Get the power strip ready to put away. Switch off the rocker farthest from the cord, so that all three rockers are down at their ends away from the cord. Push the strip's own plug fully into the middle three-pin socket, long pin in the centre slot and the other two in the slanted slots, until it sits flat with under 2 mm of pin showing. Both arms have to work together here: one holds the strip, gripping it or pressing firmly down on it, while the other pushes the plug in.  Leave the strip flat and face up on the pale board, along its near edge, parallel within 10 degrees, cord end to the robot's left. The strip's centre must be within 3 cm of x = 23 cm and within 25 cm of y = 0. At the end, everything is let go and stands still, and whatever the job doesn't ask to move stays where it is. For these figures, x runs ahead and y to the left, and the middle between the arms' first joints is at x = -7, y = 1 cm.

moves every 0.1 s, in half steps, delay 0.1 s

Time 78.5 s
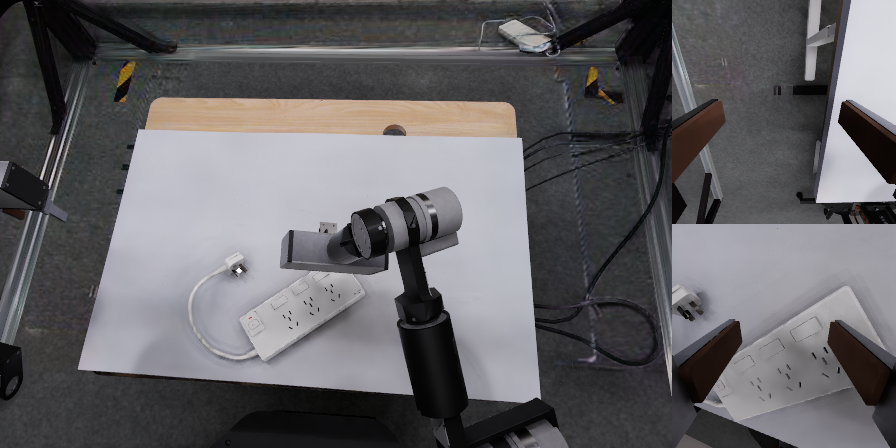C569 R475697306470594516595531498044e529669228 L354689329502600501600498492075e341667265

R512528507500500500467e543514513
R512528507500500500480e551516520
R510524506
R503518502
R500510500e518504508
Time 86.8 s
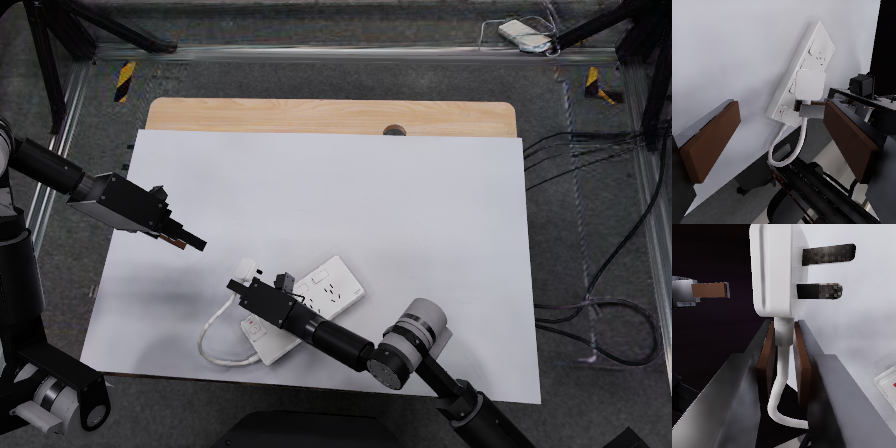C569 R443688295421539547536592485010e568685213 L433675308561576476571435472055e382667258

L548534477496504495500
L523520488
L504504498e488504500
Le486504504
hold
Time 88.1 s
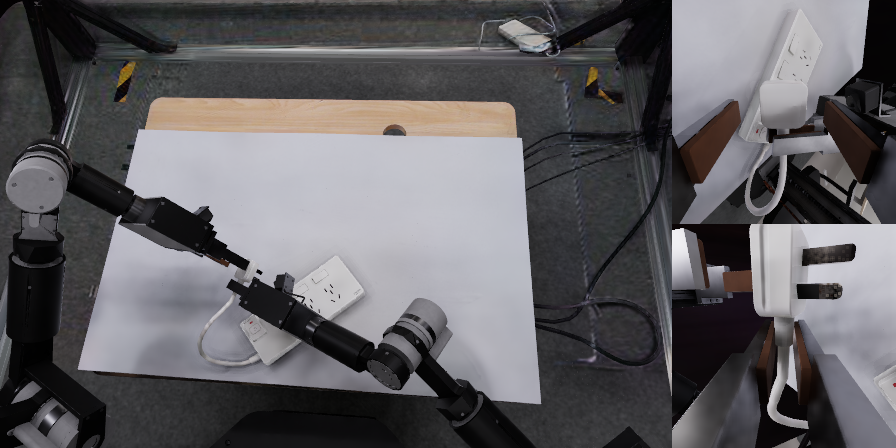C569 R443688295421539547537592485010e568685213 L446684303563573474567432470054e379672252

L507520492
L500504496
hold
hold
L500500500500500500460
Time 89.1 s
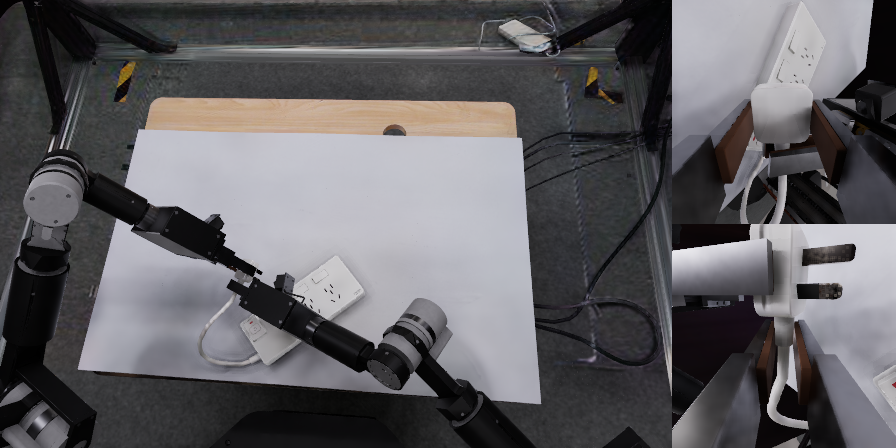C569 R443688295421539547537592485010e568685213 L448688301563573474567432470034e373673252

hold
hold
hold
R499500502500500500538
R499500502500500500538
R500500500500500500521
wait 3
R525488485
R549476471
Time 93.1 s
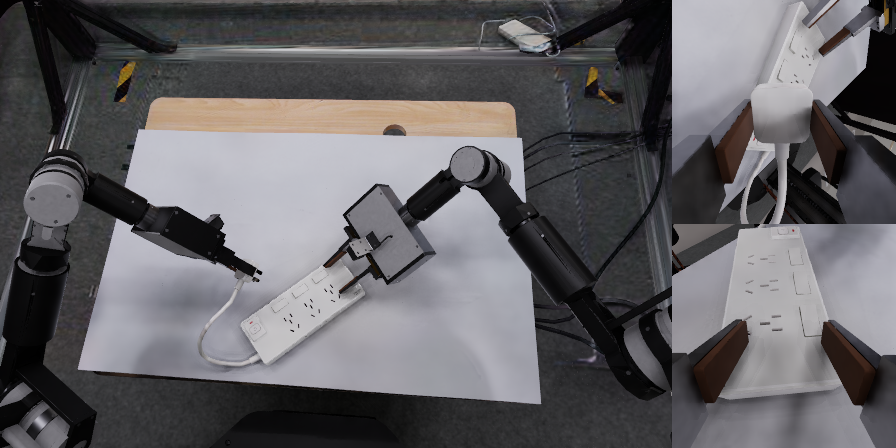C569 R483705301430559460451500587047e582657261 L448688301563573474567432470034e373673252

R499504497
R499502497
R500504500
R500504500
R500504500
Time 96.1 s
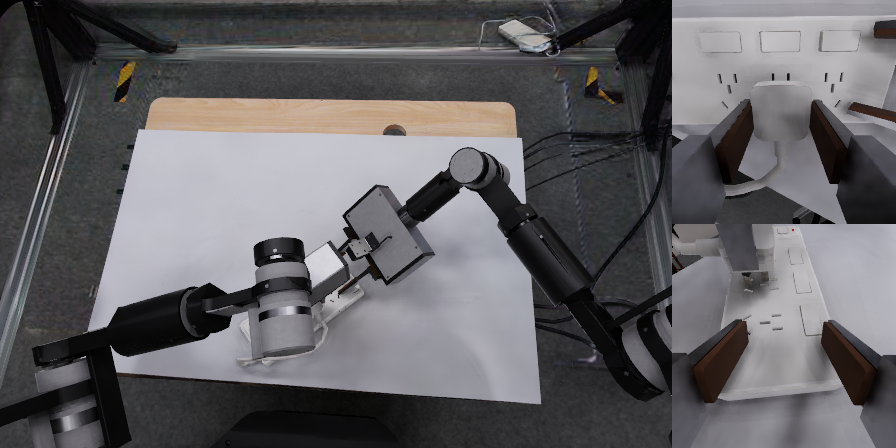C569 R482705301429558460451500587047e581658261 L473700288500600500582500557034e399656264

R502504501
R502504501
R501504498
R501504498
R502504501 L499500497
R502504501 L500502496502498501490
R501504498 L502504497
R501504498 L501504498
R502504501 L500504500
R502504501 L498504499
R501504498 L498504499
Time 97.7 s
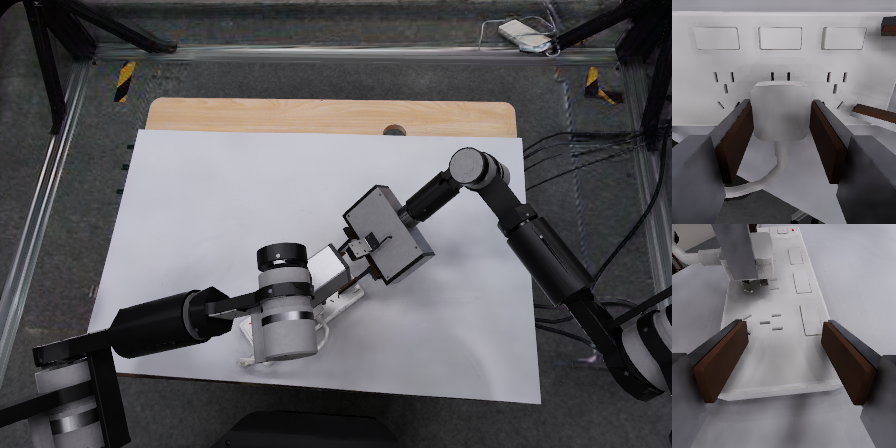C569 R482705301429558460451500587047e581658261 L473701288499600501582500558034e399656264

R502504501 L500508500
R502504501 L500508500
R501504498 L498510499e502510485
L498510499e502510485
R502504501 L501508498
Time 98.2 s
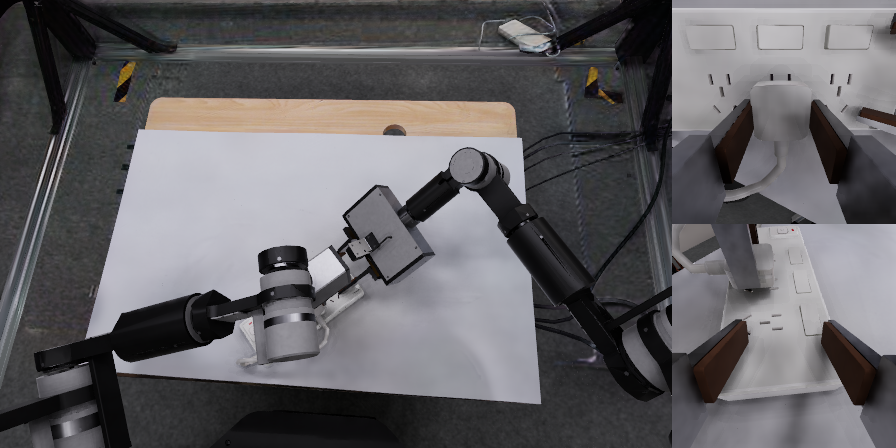C569 R482705301429558460451500587047e581658261 L473704288499600501582500558034e399657262

R502504501 L500508500
L500508500
L500506500
hold
hold
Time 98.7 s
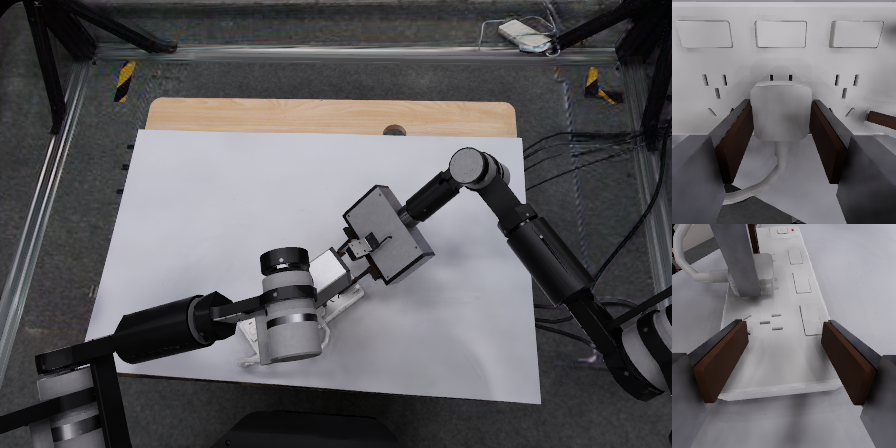C569 R482705301429558460451500587047e581658261 L473706288499600501582500558034e399658261

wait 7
L498502499
R501502498 L498504499
hold
R502504501 L500502500
R502504501 L500504500
R501504498
R501504498
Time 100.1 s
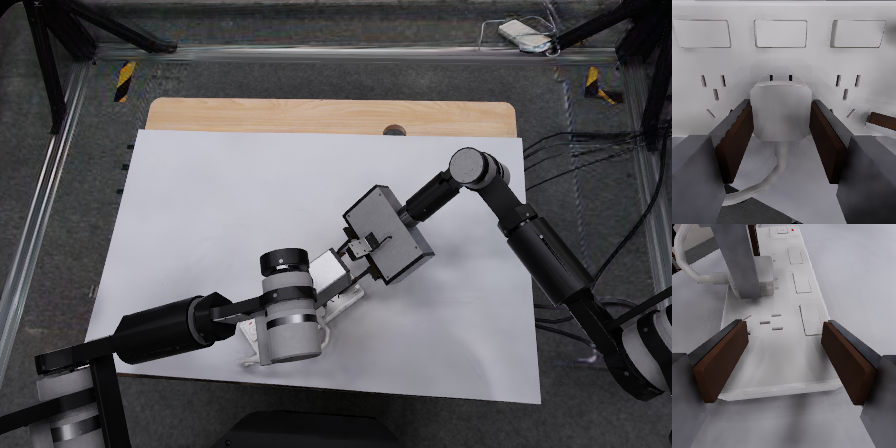C569 R482705301429558460451500587047e582658261 L473706288499600501582500558034e398658261

R502504501
R502504501
R501504498
R501504498
R502504501
R502504501
R508482502 L500498500
R514460504 L500496500
R539452493 L491498488500514500490
R564454482e549514475 L481498477500528500490
R570462478e549518468 L478500474500532500490e482522483
R565466475 L480502475500532500490e485524478
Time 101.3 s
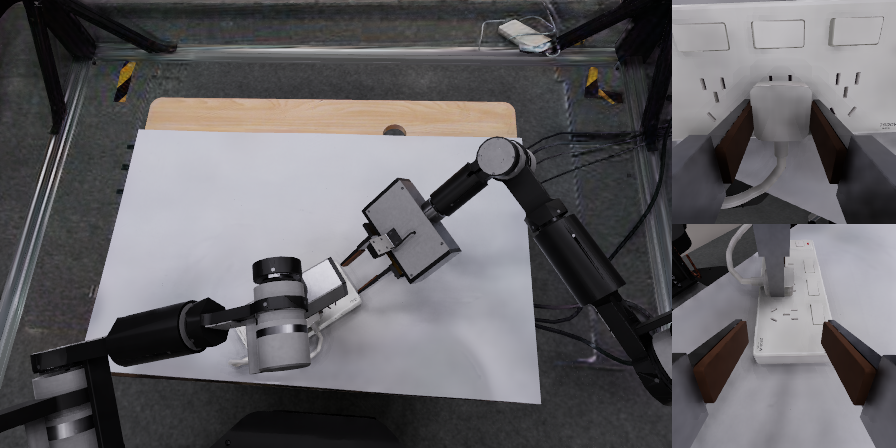C569 R493695298430559460450500587047e590658259 L471705285499600501589500546034e396660261

R553476480 L481502473500530500490
R540484486 L480500475500530500490
R520492493 L480502475500532500490
R505498499 L477502475500532500490e488524472
L478500474500532500490e492526465
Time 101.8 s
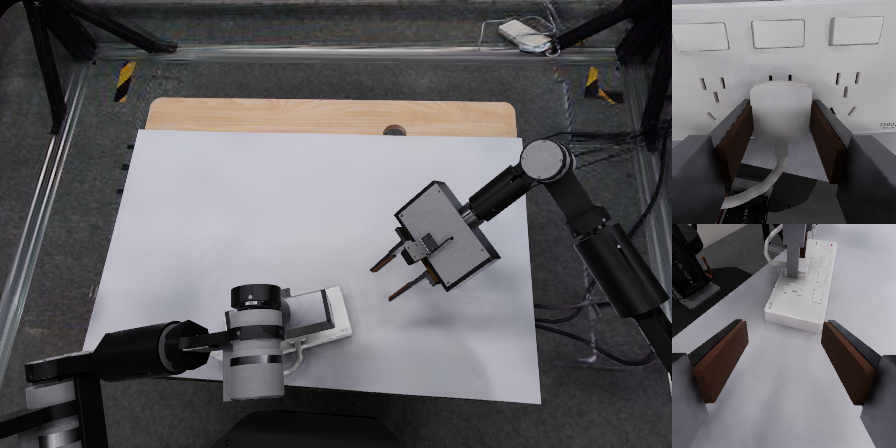C569 R503690294430559460451500587047e600659254 L465705278500600501599500517034e391665258

L481500473500532500490
Re490506497 L481502473498530499490
Re489508496 L480502475498528499490
L490502485500516500490e503516467
L499504495e510508476
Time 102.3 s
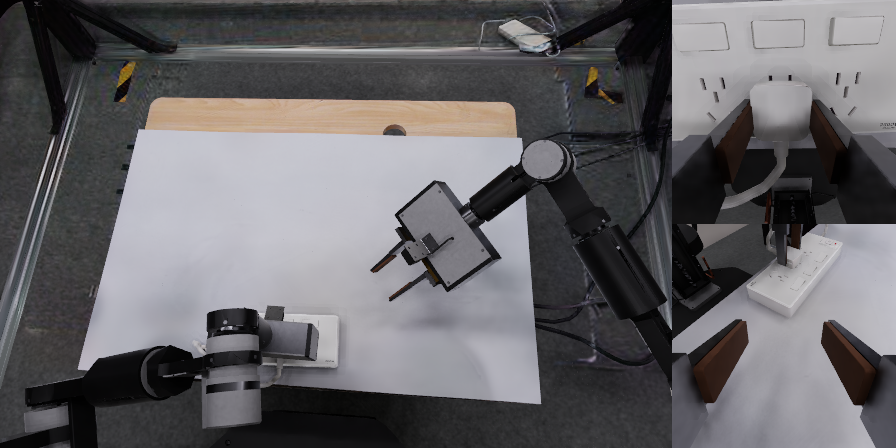C569 R503690294430559460451500587047e599660254 L460706271500600501599500489034e389670250

hold
hold
hold
hold
hold
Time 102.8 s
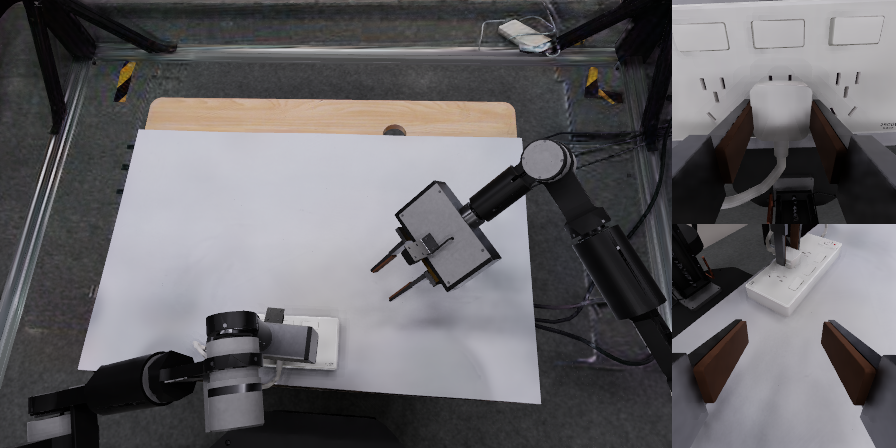C569 R503690294430559460451500587047e599660254 L460706271500600501599500489034e390671248

L500500500500500500527
L500500500500500500527
L500500500500500500517
hold
hold
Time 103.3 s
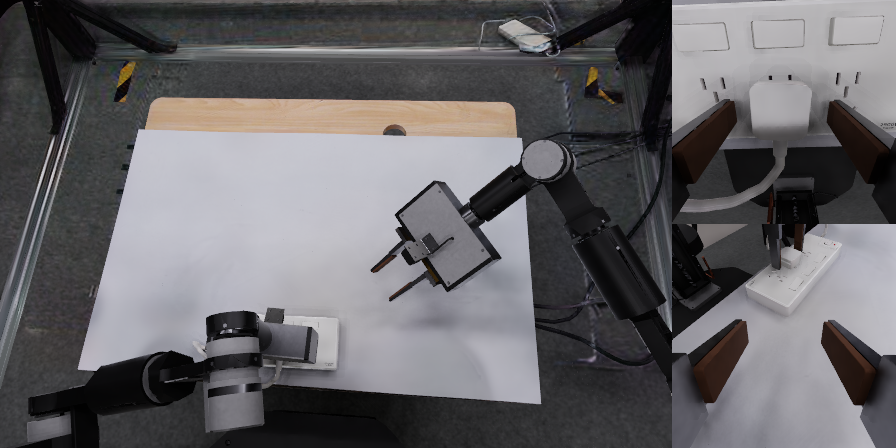C569 R503690294430559460451500587047e599660254 L460706271500600501599500489059e390671248

hold
L499466502
L495434504
L475424527
L452422546
L458440545
L467456536
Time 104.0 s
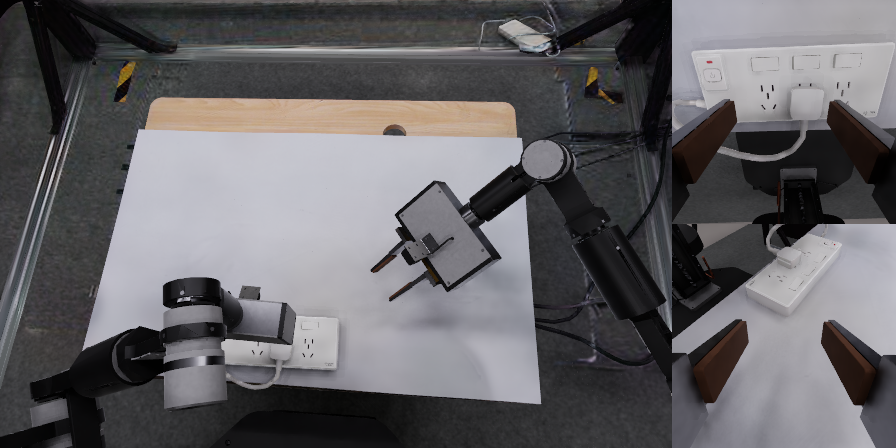C569 R503690294430559460451500587047e599660254 L453689277500600501599500489059e392667253

L483476518
L498494503
hold
hold
hold
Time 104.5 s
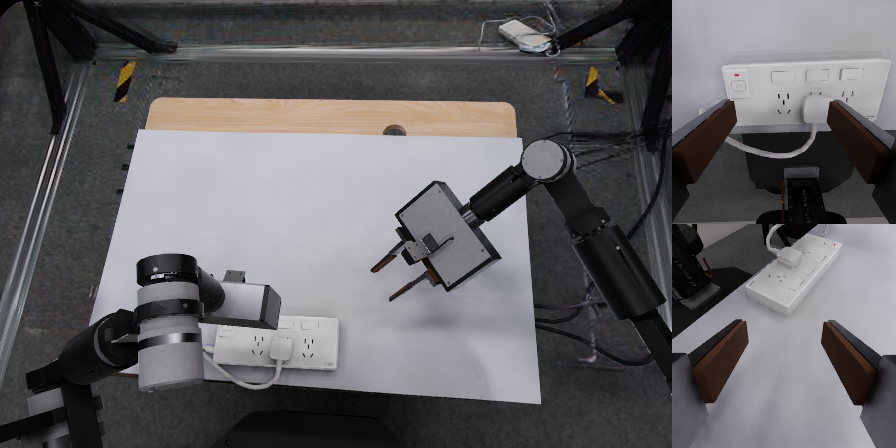C569 R503690294430559460451500587047e599660254 L449685281500600501599500489059e391665256

hold
hold
hold
hold
hold
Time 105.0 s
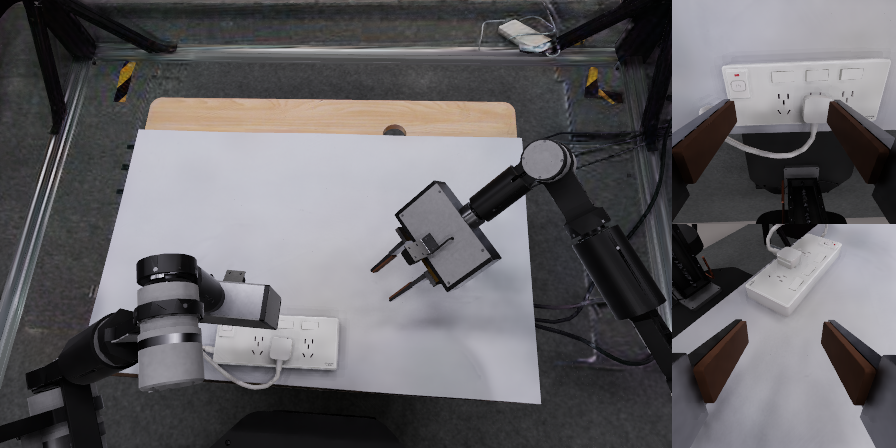C569 R503690294430559460451500587047e599660254 L449684281500600501599500489059e391665256

hold
hold
hold
hold
hold
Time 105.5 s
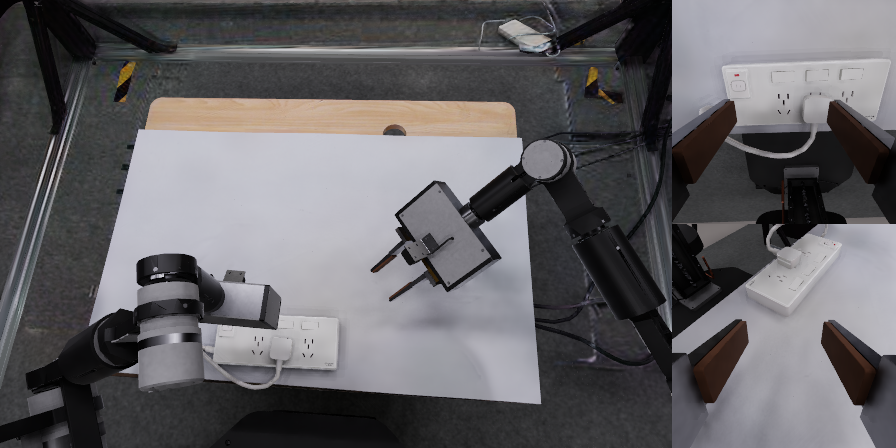C569 R503690294430559460451500587047e599660254 L449684281500600501599500489059e391665256

done
